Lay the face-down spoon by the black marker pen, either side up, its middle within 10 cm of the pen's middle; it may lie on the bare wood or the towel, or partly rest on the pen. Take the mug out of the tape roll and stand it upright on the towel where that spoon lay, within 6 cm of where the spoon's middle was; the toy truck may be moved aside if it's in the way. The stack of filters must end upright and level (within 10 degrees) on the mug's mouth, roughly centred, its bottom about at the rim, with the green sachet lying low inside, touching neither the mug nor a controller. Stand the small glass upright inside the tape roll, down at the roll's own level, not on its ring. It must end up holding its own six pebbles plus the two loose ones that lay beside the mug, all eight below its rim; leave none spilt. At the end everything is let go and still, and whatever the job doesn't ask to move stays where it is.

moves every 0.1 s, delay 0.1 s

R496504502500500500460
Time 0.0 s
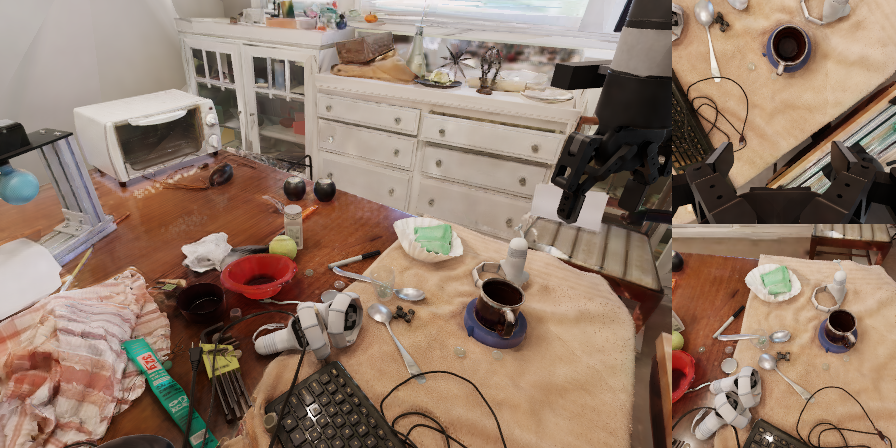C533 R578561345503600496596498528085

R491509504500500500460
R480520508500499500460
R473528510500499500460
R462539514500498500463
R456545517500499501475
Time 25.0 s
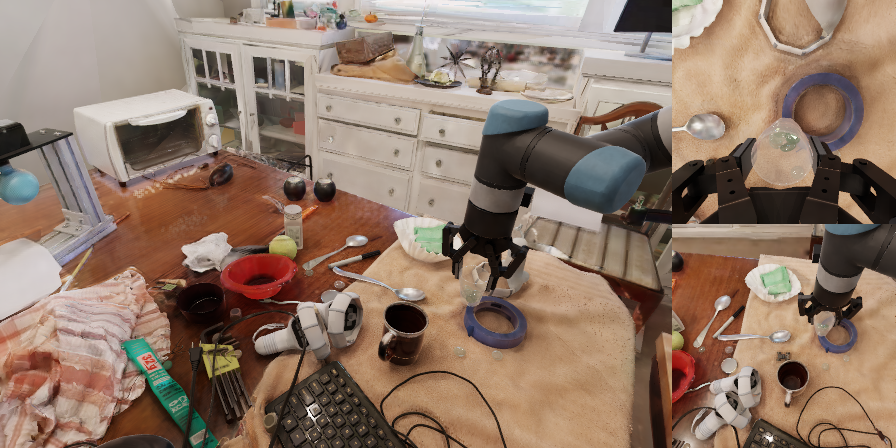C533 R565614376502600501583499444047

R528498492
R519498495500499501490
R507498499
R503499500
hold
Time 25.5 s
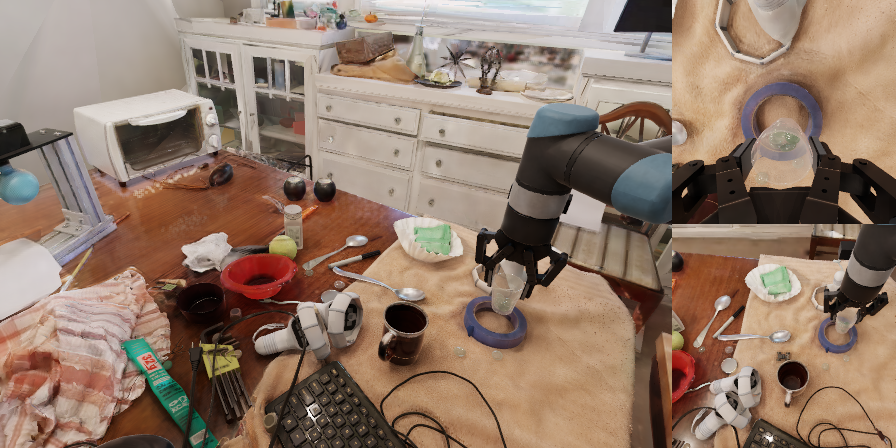C533 R576614372501600500584499445047

hold
R500506501
R500513501
R500522500
R500525500
R500522500
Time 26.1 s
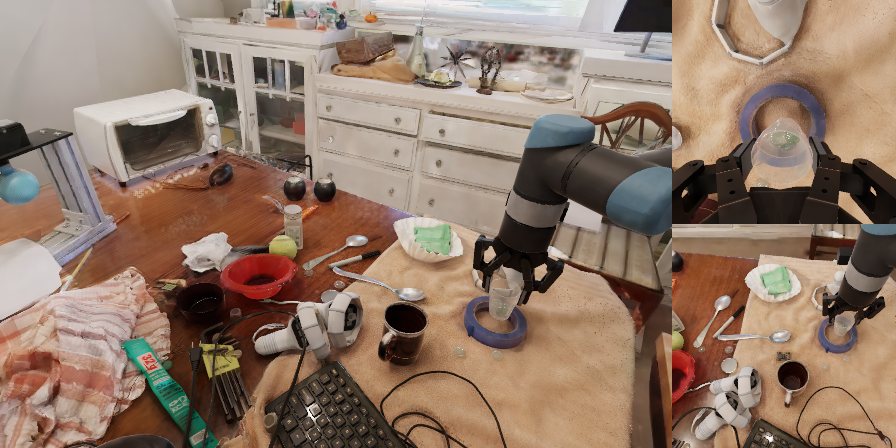C533 R576621372500600500584500445047

R500516500
R500510500
R500509500
R500506500
R500503500
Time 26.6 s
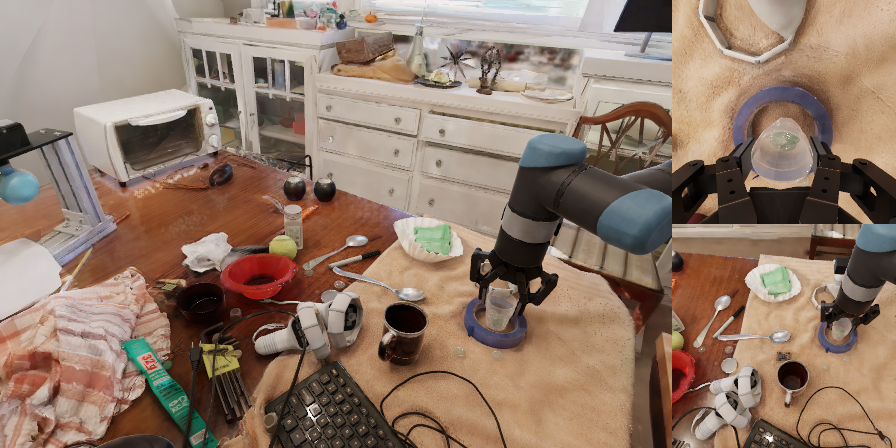C533 R576626372500600500584500445047

hold
hold
R499500500500500501521
R499500500500500501521
R500498500500500500521
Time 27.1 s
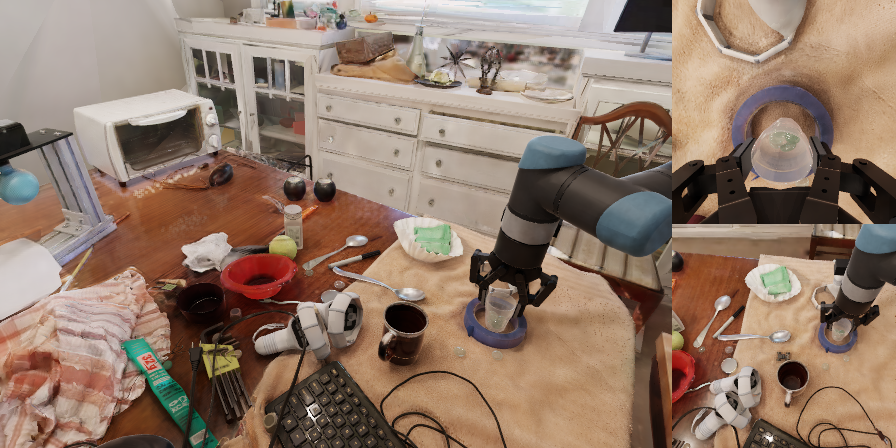C533 R575626372500600500584500445052

R500495501500500500516
R500489501500500500505
R499484501
R499475501
R499469501
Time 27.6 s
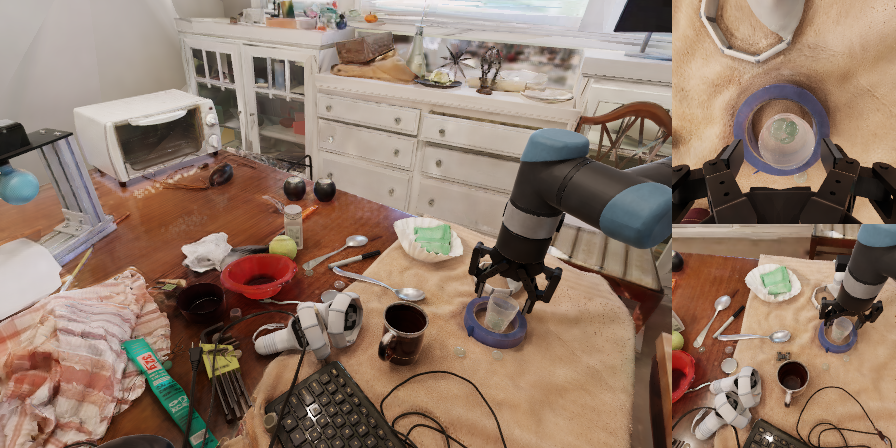C533 R576622372500600499584499445068

R499470501
R499476501
R499487501
R499493502
R499498501
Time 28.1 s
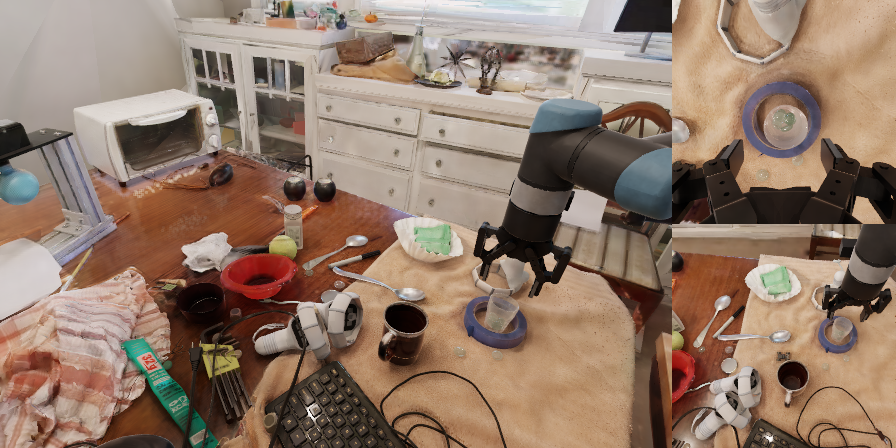C533 R576613372500600499584500445068

R499498501
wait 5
R498502494500497500462
R497505488500494500462
R495510476500489500462
R494513468500486500476
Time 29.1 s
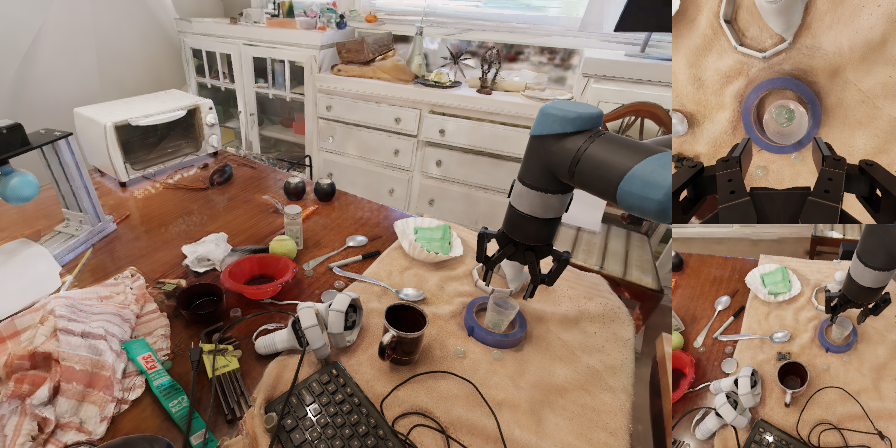C533 R575613370500600500586500449047

R493517463500484500491
R494519464500483500500
R496519474500489500500
R498518483500495500500
R500511493
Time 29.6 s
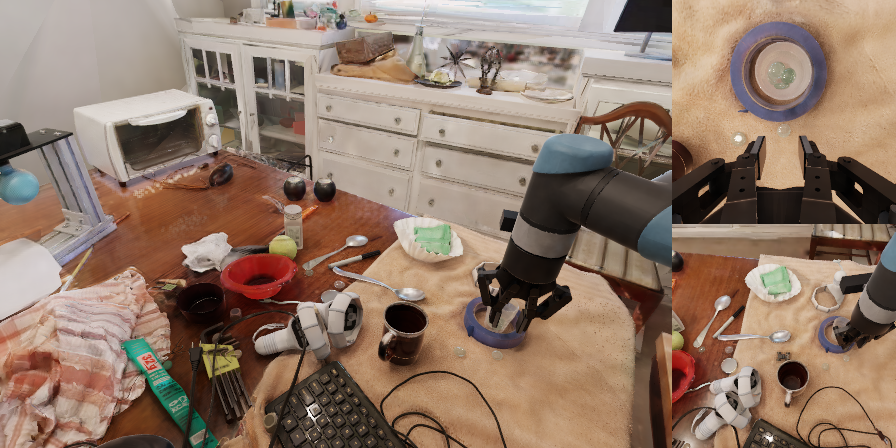C533 R571620356499600501595501469030

R501506496
R501502498
R501502499
R501502499
R501502499
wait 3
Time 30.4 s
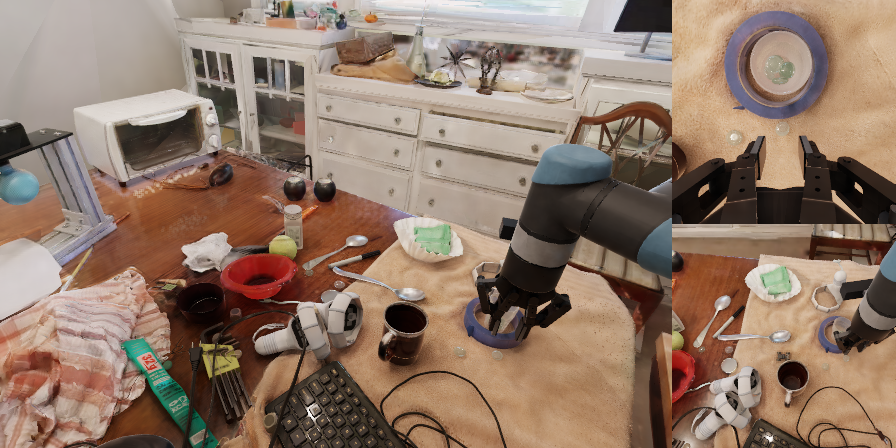C533 R571622355500600500595501469030

hold
R499507499
R499513498
R499522498
R500526499
R500524499
R500519499
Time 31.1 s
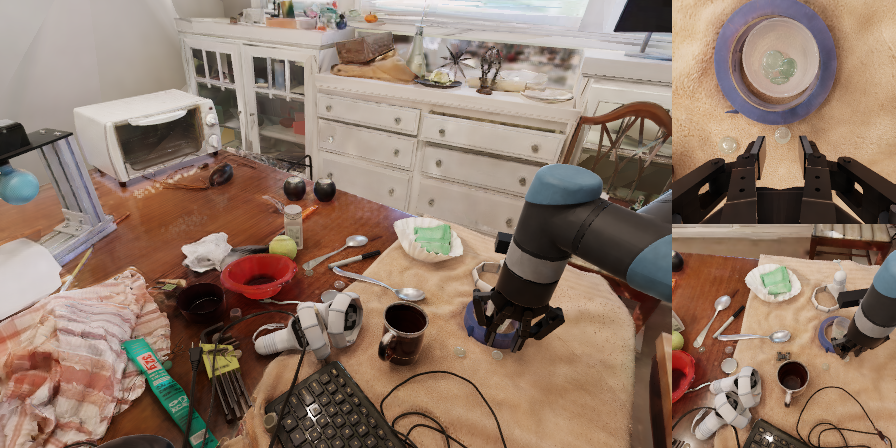C533 R571631355500600500595501469030

R500512499
R500509500
R500504500
R500503500
R500501500500500500470
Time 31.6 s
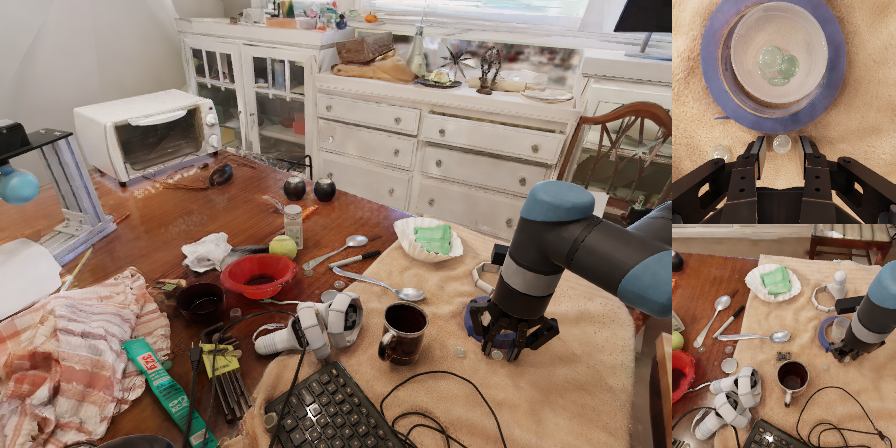C533 R571635355500600500595500469030

R500501500500500500470
R500500500500500500470
R500500500500500500484
R500500500500500500485
R500500500500500500485
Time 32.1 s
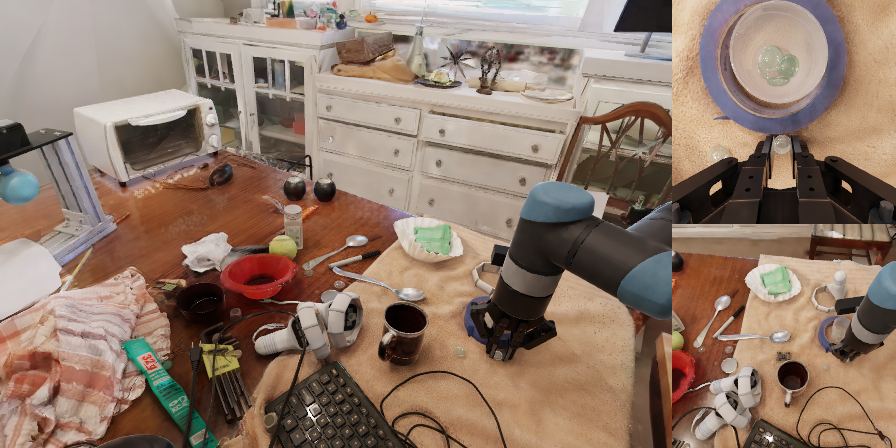C533 R571635355500600500595500469015

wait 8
R500493500
R500486500
R500472501
R500464503
R501457511
R503457518
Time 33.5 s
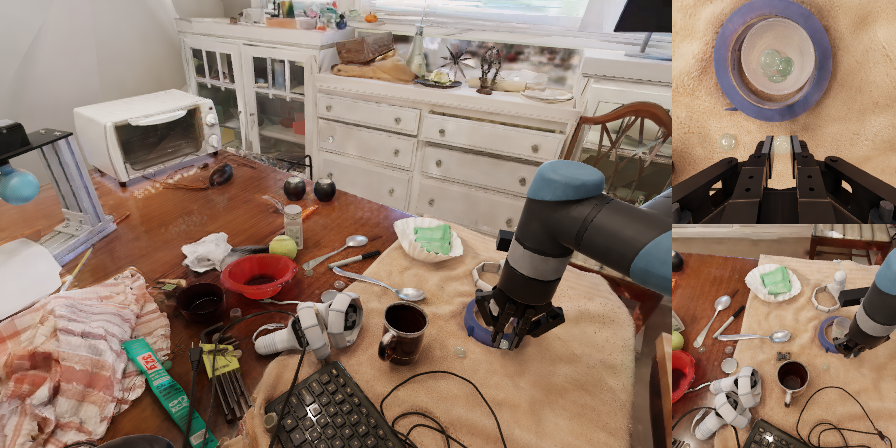C533 R572626355500600500595500469015

R508466533
R512475544
R512493544
R509504536
R505514519
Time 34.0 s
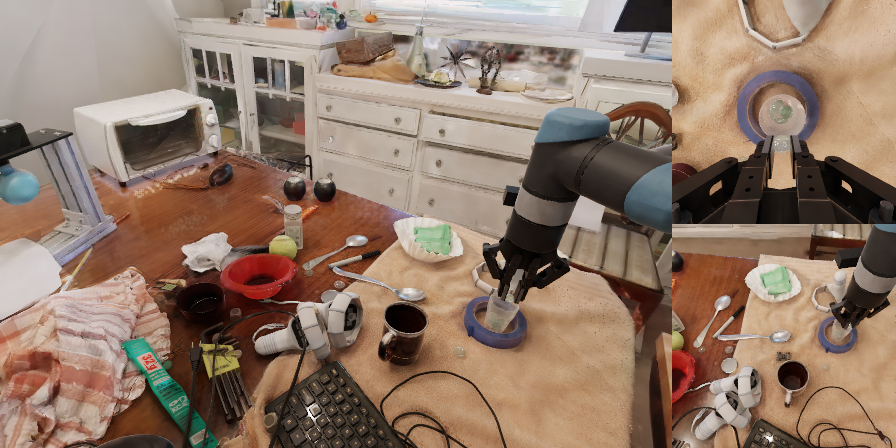C533 R577616370500600500595500469015

R502514509
R500509501
R499503501
hold
hold
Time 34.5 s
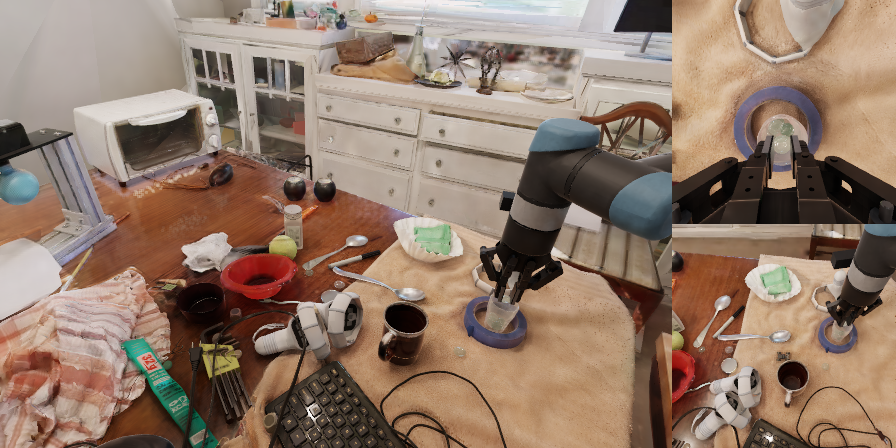C533 R577619373500600500595500469015

hold
hold
R500500501500500500514
R500500501500500500509
R500500501500500500509
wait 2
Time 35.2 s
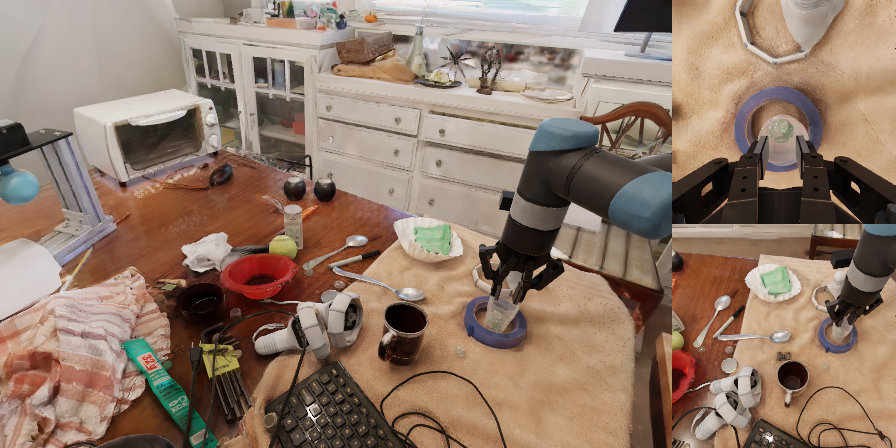C533 R577619373500600500595500469024

hold
hold
R498493498
R496486497
R485485488500505500506
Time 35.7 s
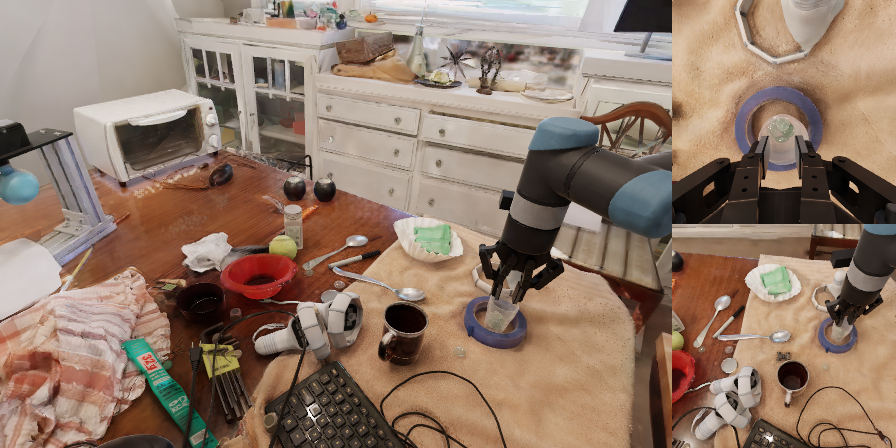C533 R577618373500600500595500469024

R476488481500511500506
R462497470500519500506
R456503466500523500500
R459512468500521500500
R467516474500517500500
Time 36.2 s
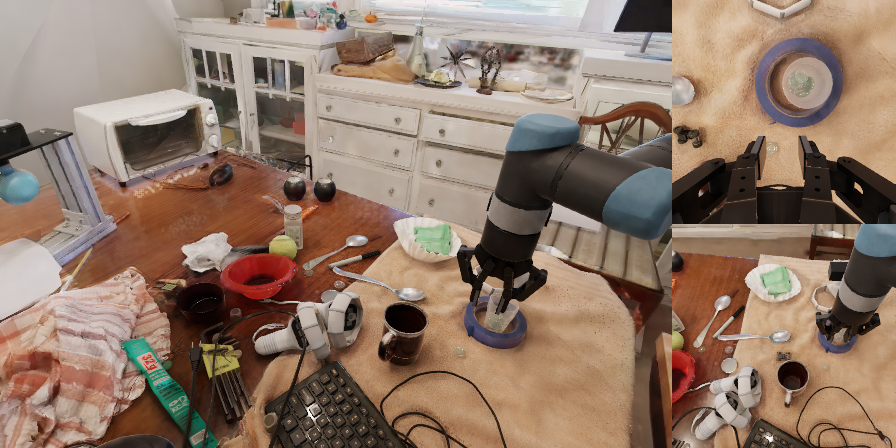C533 R563616362500600500585500447030

R481518485500508500500
R489517491500504500500
R497510497
R499505497
R500501498
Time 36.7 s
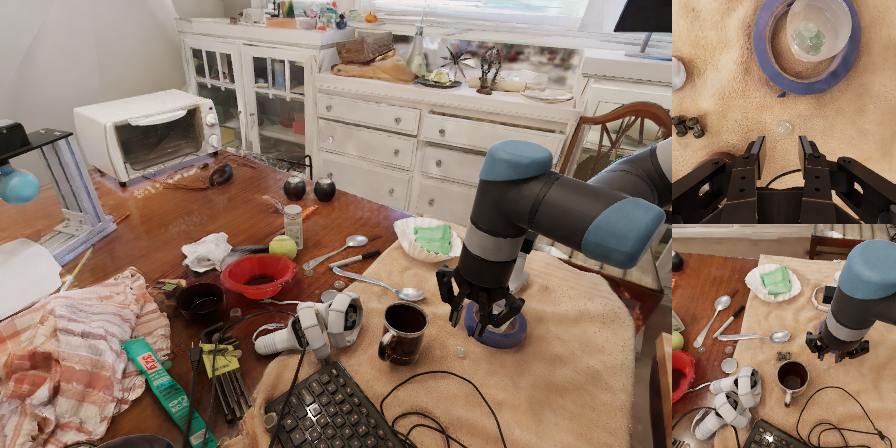C533 R556622357500600500578500438030

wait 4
R500507500
R499514499
R499523499
R500527499
R501525500
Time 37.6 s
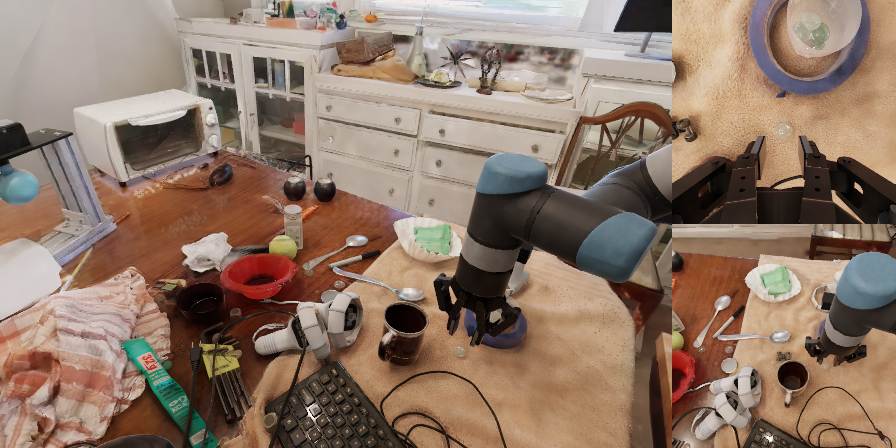C533 R555629357500600500578500438030

R501520500
R500512500
R500509500
R500505500
R501504500
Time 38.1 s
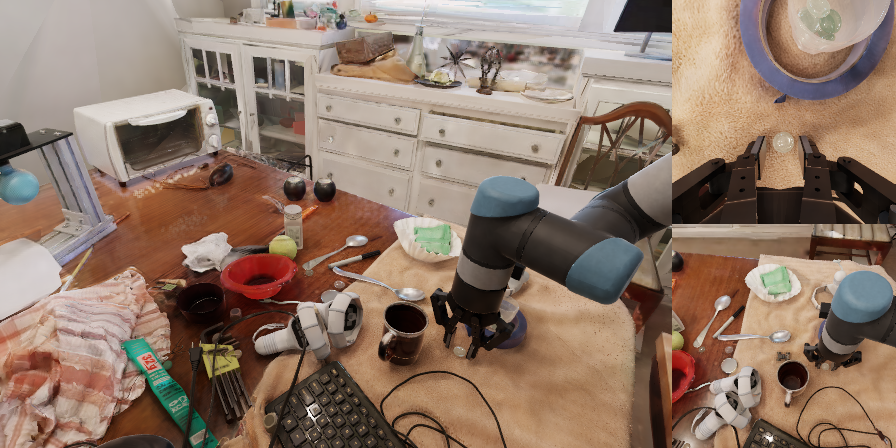C533 R555635357500600500578500438030

R501501500500500500470
R501501500500500500470
R500500500500500500470
R500500500500500500483
R500500500500500500482
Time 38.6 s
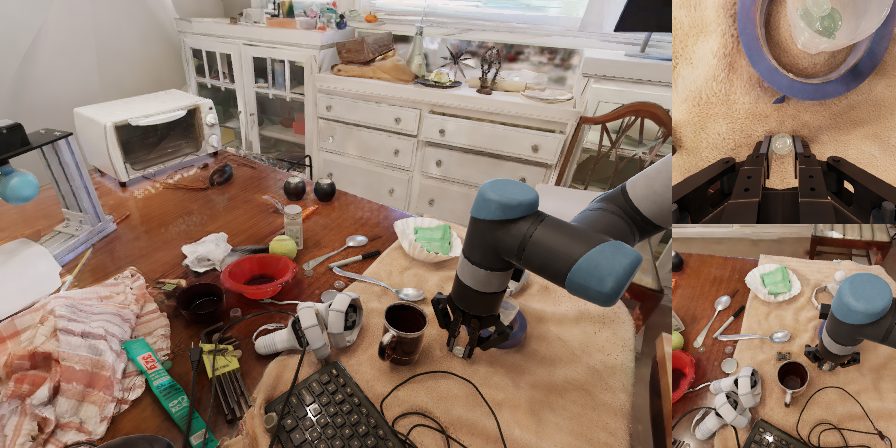C533 R555636357500600500578500438018

R500500501500500500482
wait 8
R500492500
R500485500
R502470502
R504461504
R515457514
R525461521
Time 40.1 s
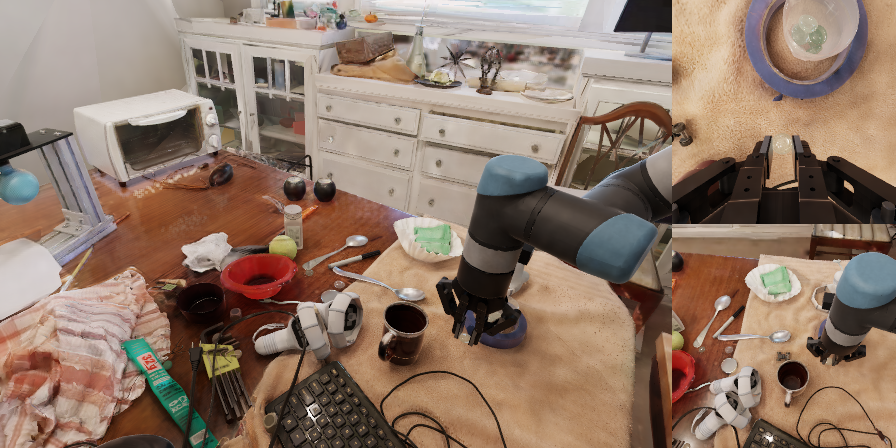C533 R557626357500600499579499438018

R538470531
R543477535
R541491533
R534501527
R519511514
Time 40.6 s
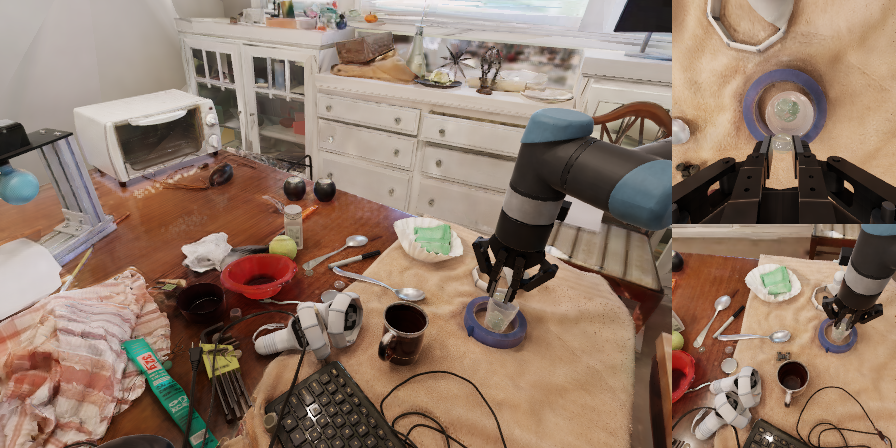C533 R574616370500600500578500438018

R508513506
R500510499
R500504499
hold
hold
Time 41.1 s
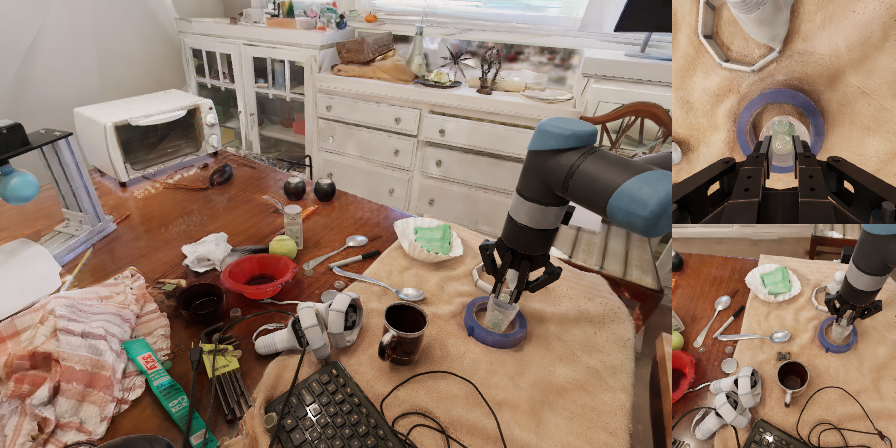C533 R577619373500600500578500438018

R500500499500500500514
R500500499500500500509
R500500499500500500509
hold
hold
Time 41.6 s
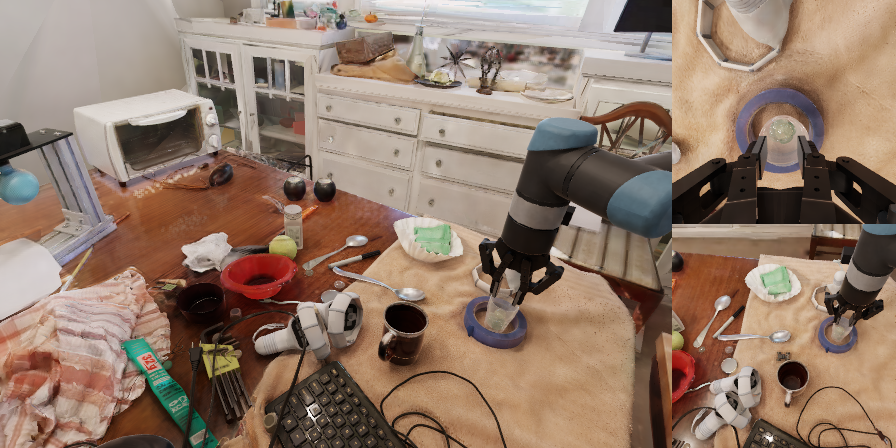C533 R577620373500600500578500438027

hold
hold
hold
R498492504
R495485508
R487482520500496500505
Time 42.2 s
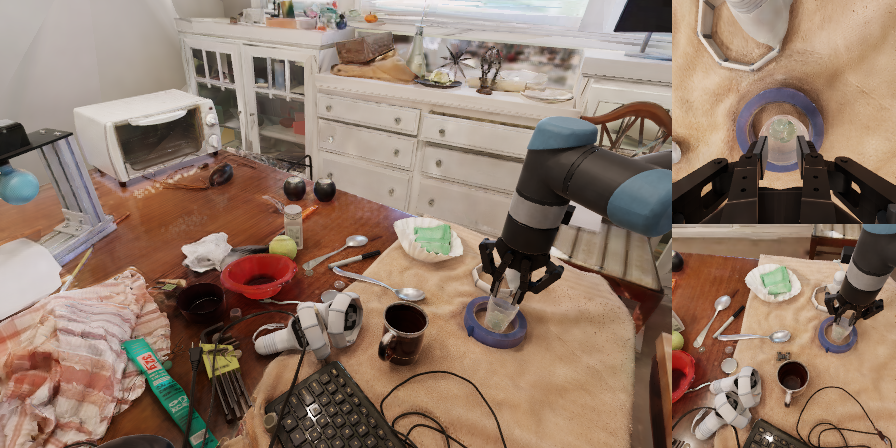C533 R577618373500600500578500438027

R481485529500493501505
R475488537500480503505
R474490538499470505500
R470492544498462506500
R467493550498462506500
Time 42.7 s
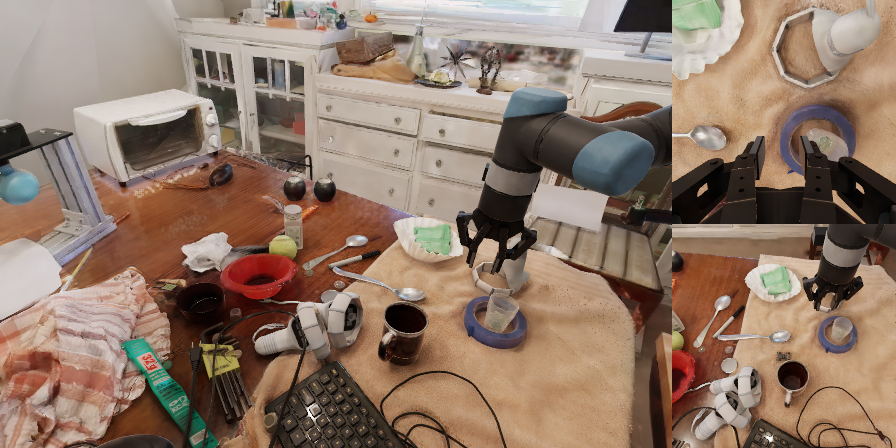C533 R568612387496600499592503461032

R463494557498462505500
R461494560498462505500
R461495561498463505500
R462495559498463506500
R468496550498469505500
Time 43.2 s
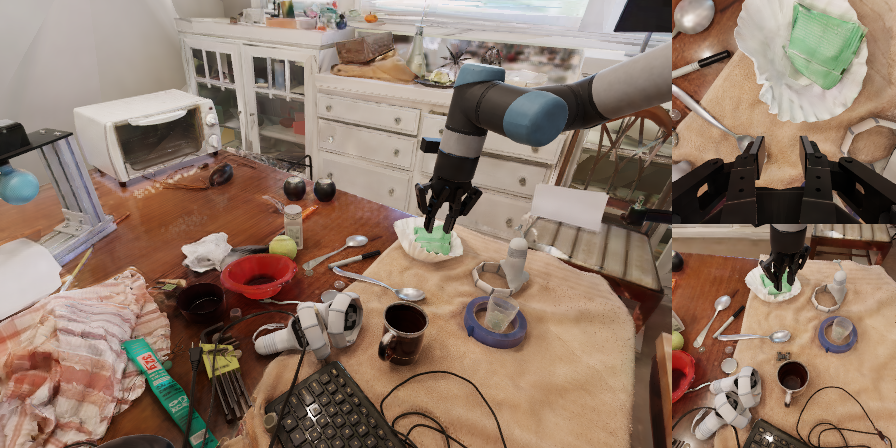C533 R550608416490599491596512526032

R473497542498474504500
R483499527499484502500
R489500519499489501500
R496502507499496500500
R498502504
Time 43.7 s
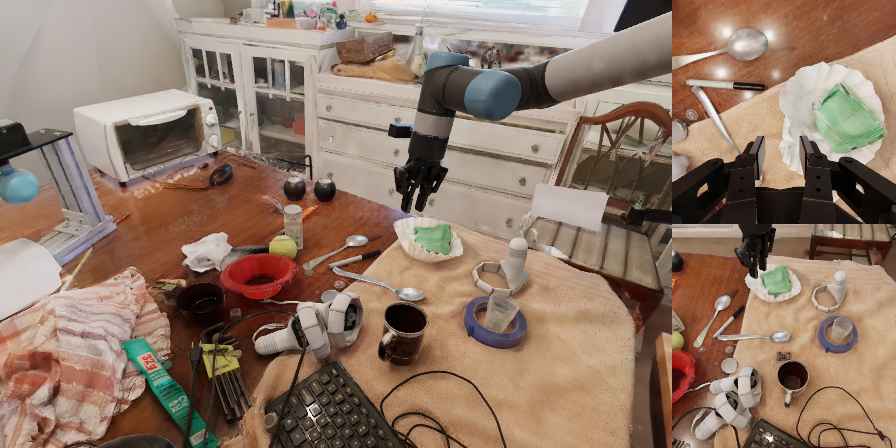C533 R542607428489598487585516550032

R500503501
R500502501
R500502501
R499502501
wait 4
R500507499501501501500
R500513498502502502500
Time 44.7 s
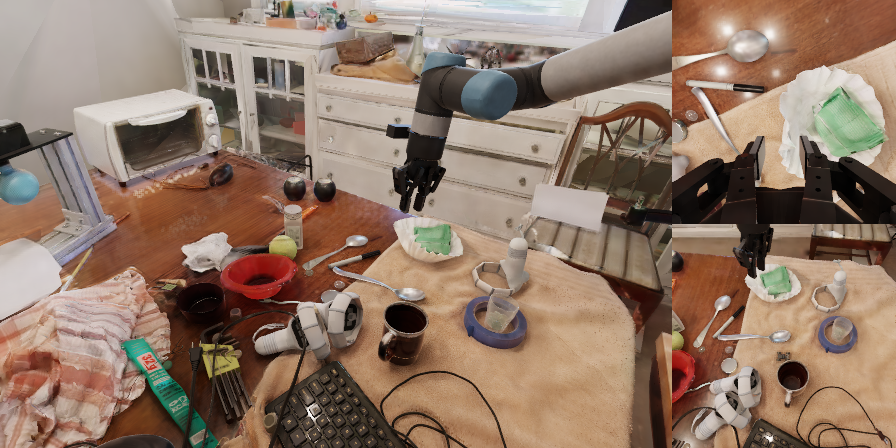C533 R542608428489598486585516550032

R500524496504503502500
R500530496504503503500
R499533496503502502500
R497532496
R497526497
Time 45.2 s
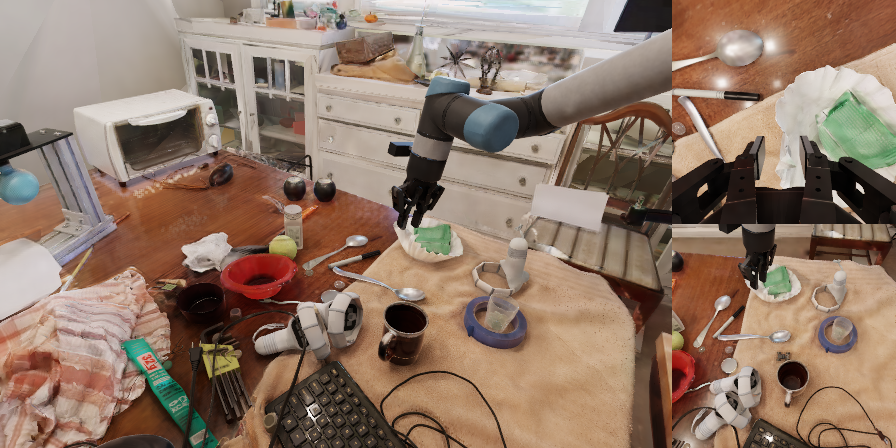C533 R541620427485599492586517548032

R498521497
R499513498
R500509498
R500505498500500499480
R500503498499500499480
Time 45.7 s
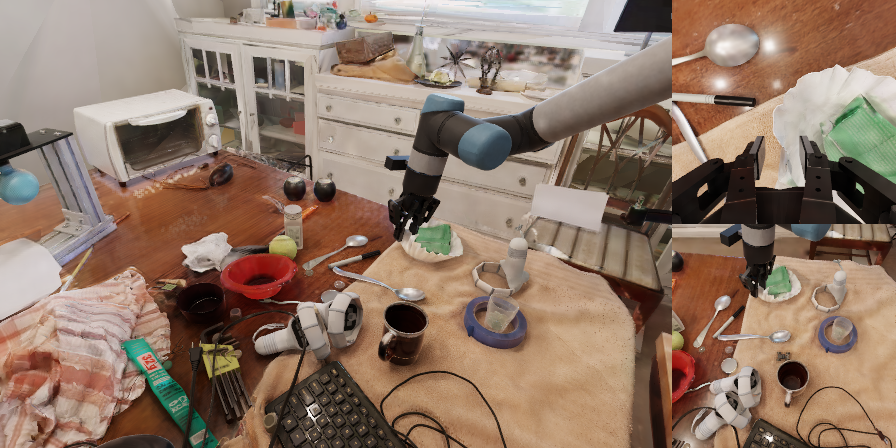C533 R540625427485599492586517548031

R500501498499500500480
R501501499500500500494
hold
hold
hold
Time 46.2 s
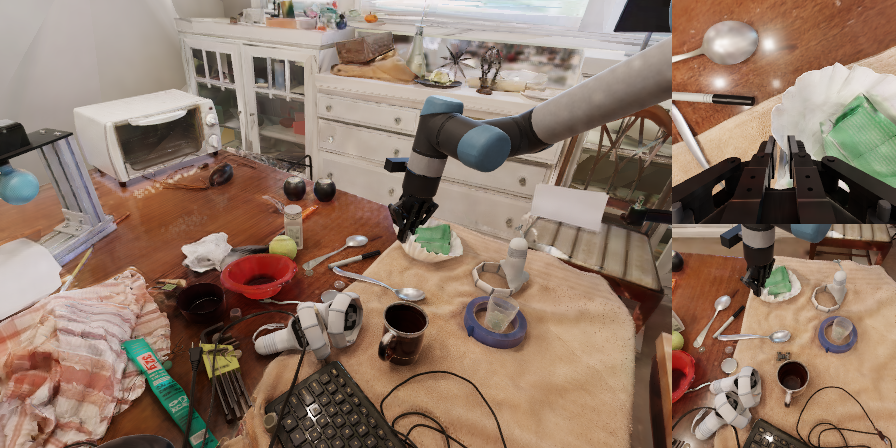C533 R541626426486599491586517548011

hold
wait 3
R500499500500500500489
R500499500500500500489
R500499500500500500489
R499499500500500500494
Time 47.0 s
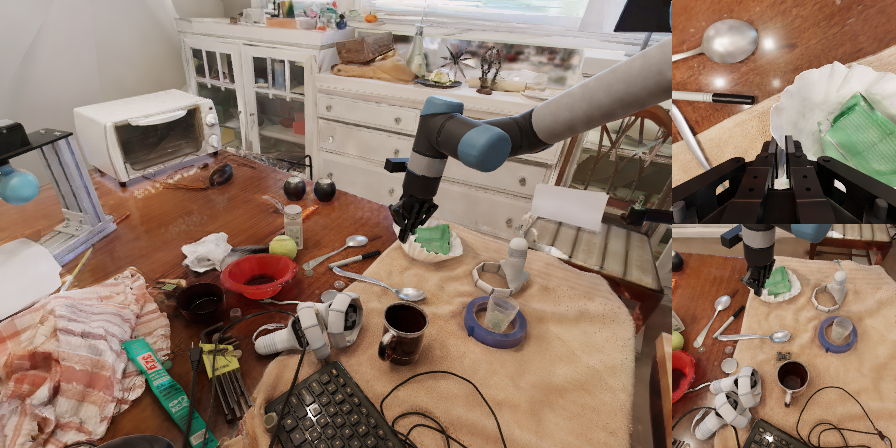C533 R541626426486599491586517548006

R499499500500500500494
R500500500500500500494
R500500501
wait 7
R500491500
R500483500
R499469497
R498462494
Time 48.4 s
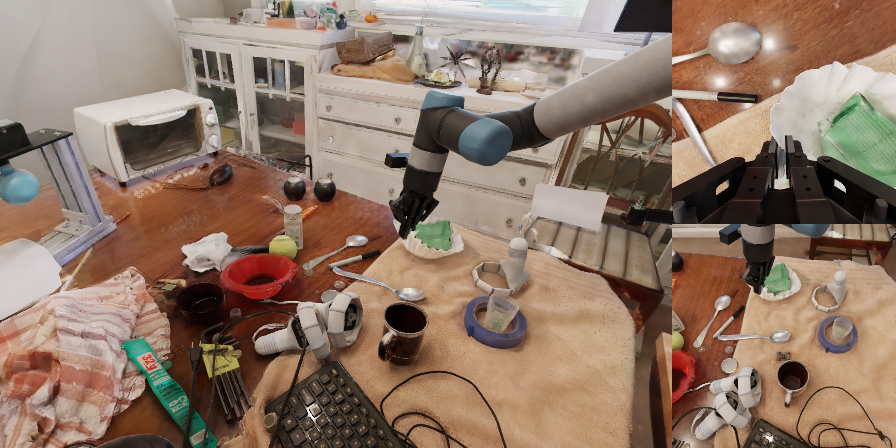C533 R541622426486599491586517547006

R495458486
R493461480
R490467470
R489471464
R484477450
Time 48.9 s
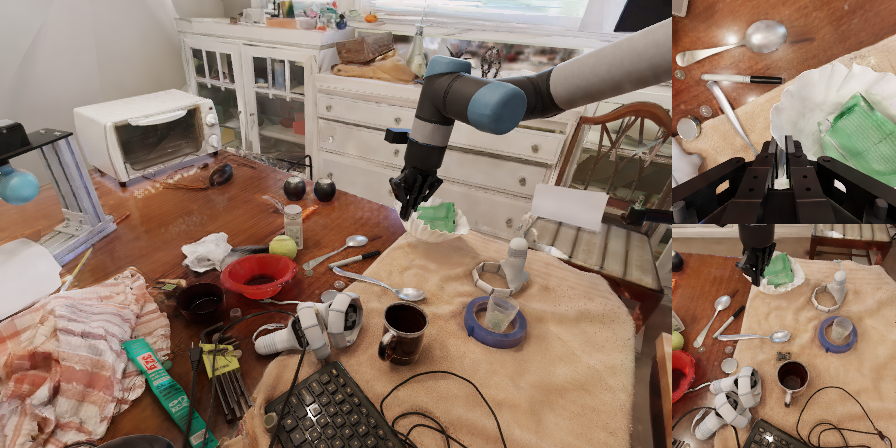C533 R537605416486599491586517548006

R481480439499500499494
R479487429
R478492427
R478497425499500500494
R478499425
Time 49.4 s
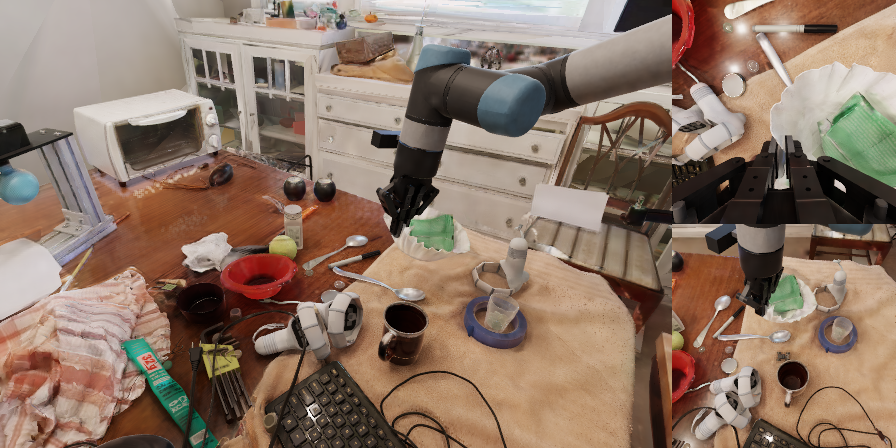C533 R528599390487599490587516547006

R479500427498500499494
R479500429
R482500440
R486500449
R491500468
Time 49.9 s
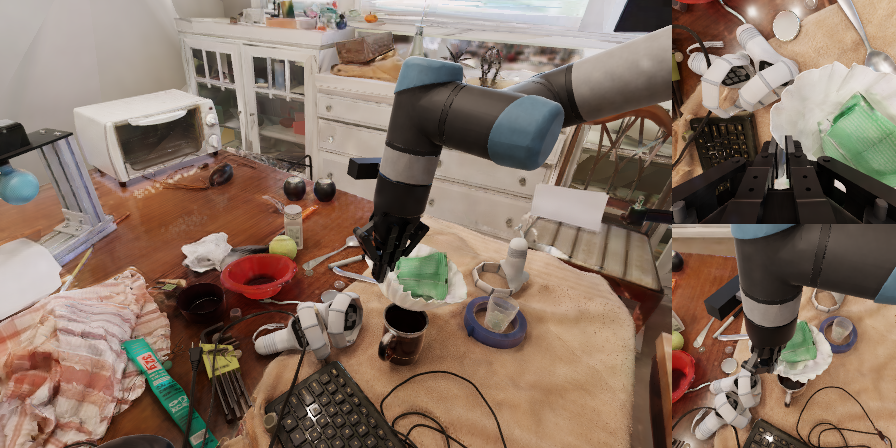C533 R517599358487599488587517547006

R494499478
R498500491
R500500495
hold
hold
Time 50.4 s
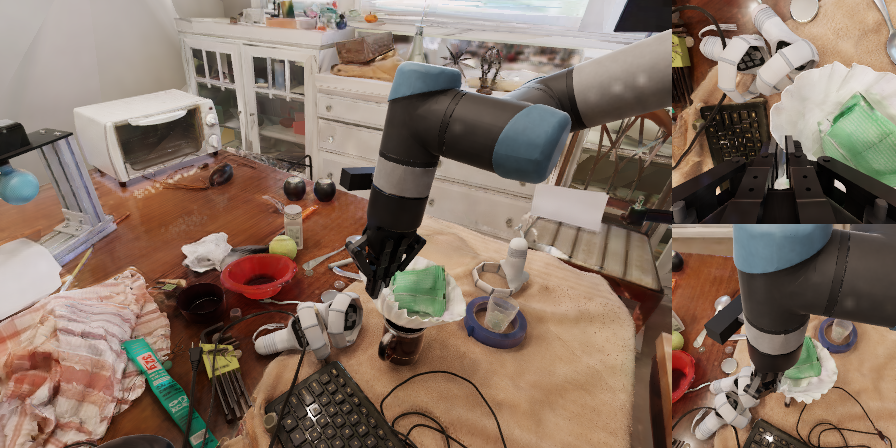C533 R516599353487599488587517547006

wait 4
R500505500
R500510500
R500513500
R500512499
R500511499
R500510500
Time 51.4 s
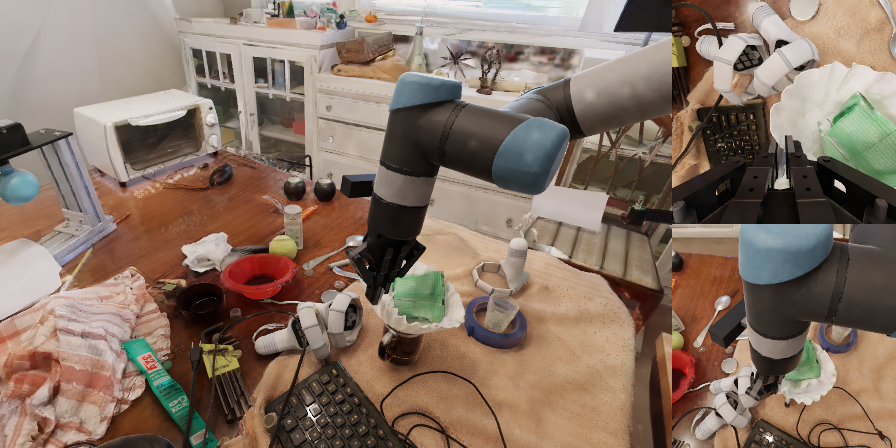C533 R516602353487599489587517547006

R500508500
R500505500
R501504500
R501504500
R500503500
R500503500
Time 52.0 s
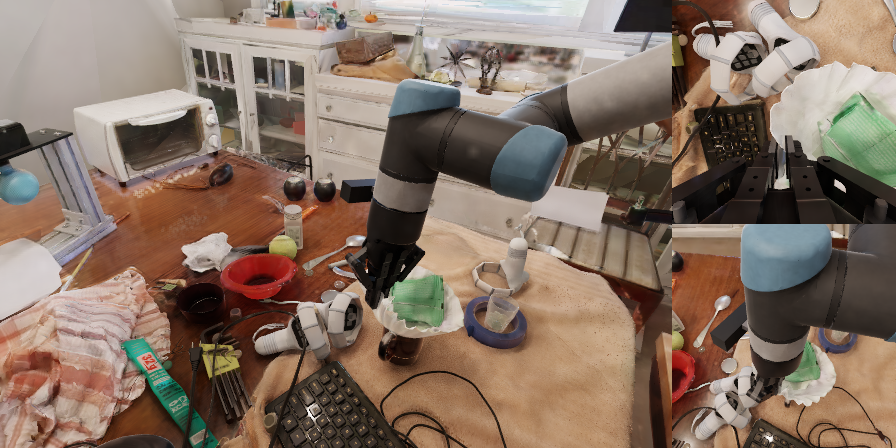C533 R516604353487599489587517547006

hold
hold
hold
hold
R500500501500500500518
R500499501500500500518
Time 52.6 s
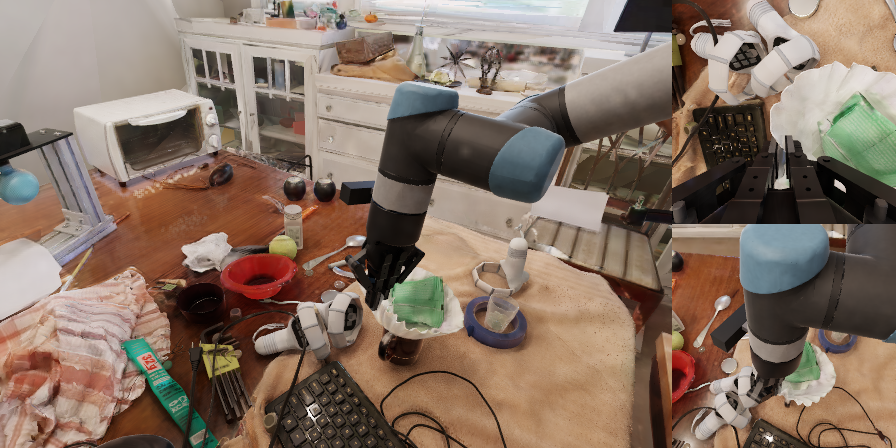C533 R516605353487599488587517547006

R500495501500500500518
R501492501500500500509
R502480503
R503470504
R510460507500500501540
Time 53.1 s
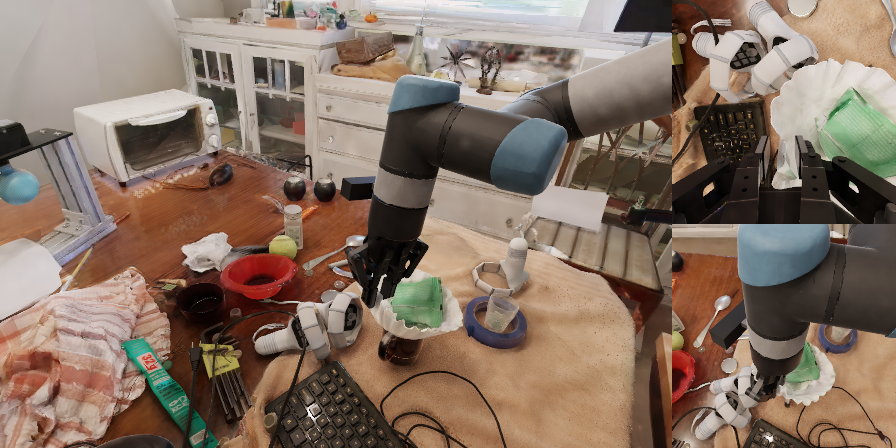C533 R517600353488599488587516547024

R517458509500500501540
R531464511500500501540
R540472512501500500540
R537483510501500500538
R527488507500500501526
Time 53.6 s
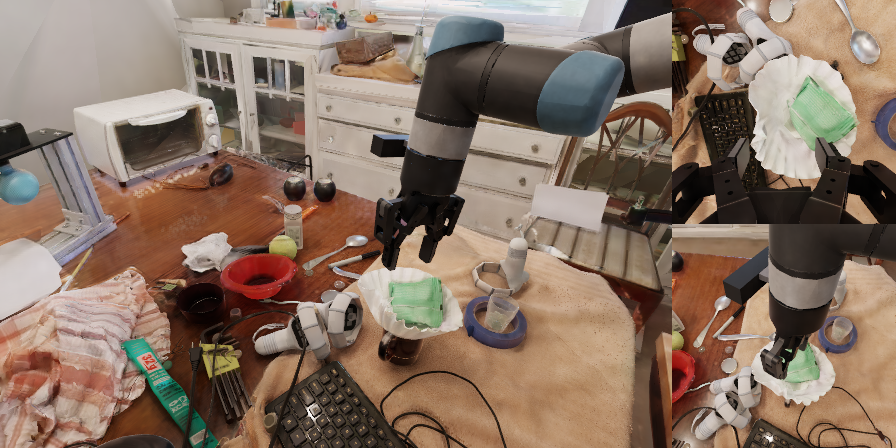C533 R530587357488599488587516547070

R513494503500500501515
R506496501
R501498500
R500498500
R500498499
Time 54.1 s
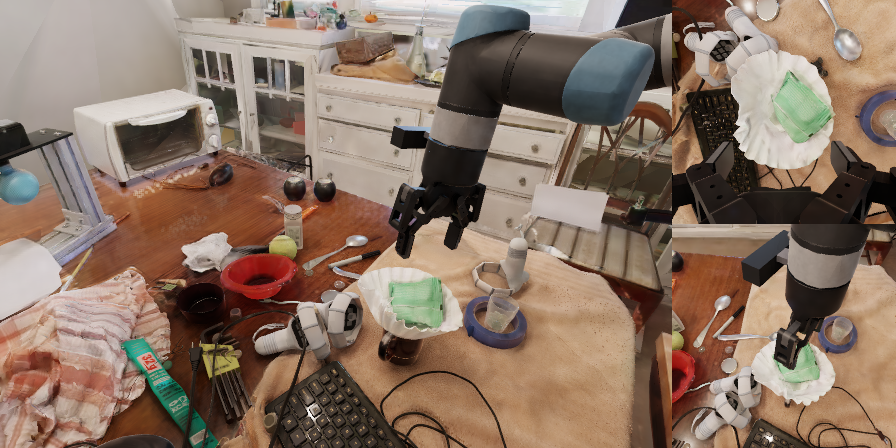C533 R533585358488599488587516547085

R500498499
R500498500
hold
hold
hold
hold
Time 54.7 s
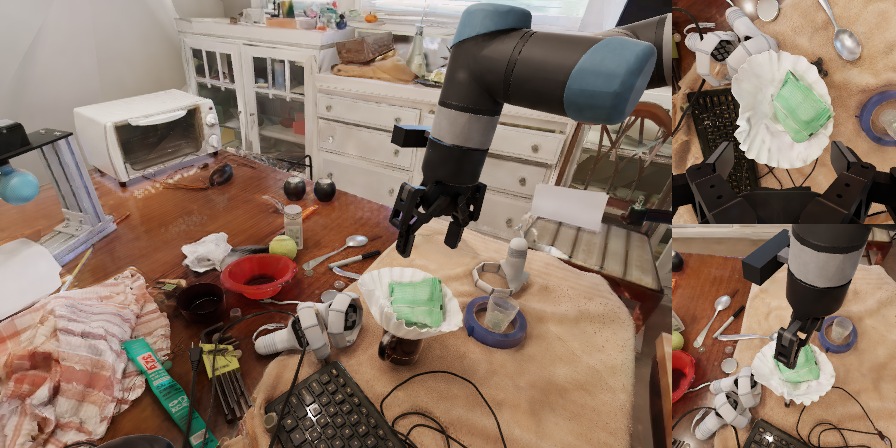C533 R533585358488599488587517547085

hold
hold
hold
hold
hold
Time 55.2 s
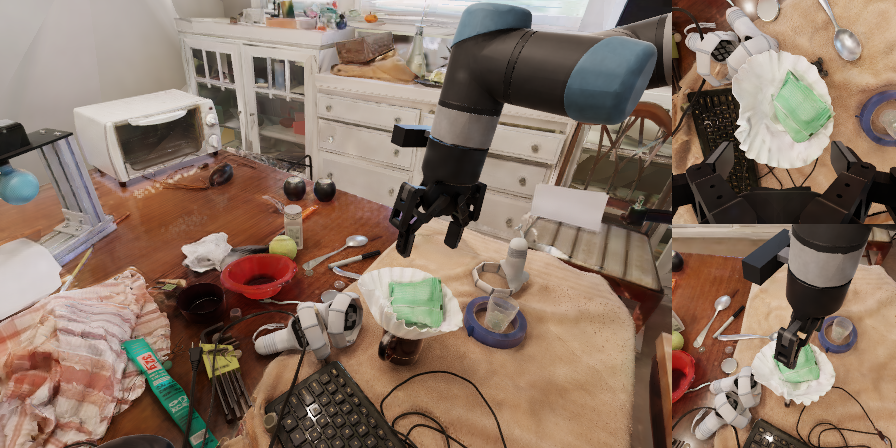C533 R533585358488599488587517547085

hold
hold
hold
hold
hold
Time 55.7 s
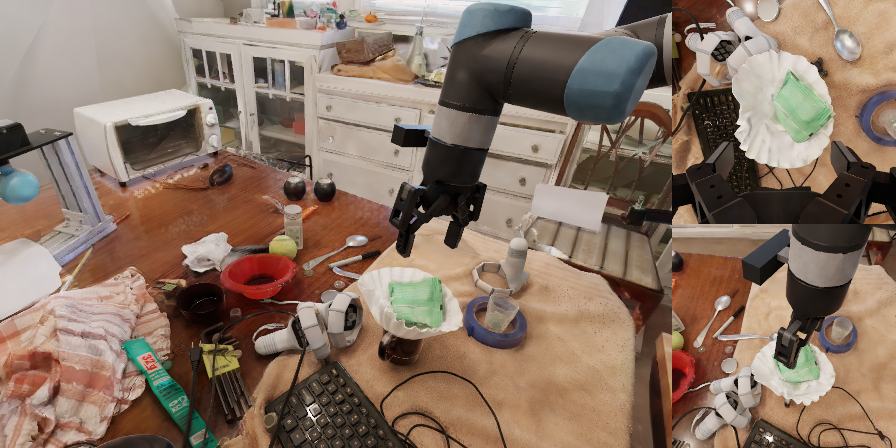C533 R533585358488599488587517547085

done
